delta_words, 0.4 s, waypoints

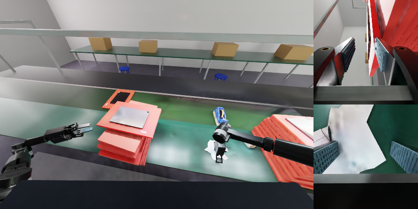R 459 800 326, 22 97 -5, -28 1 -96, 82. L -445 547 403, 94 0 35, 0 100 0, 33. Base. Camera 805, 0 65 76, 100 0 0

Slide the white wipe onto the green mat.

R left 23 near 1 tipleft 1 open 2 L right 0 tipaway 0 open 2 B500500500
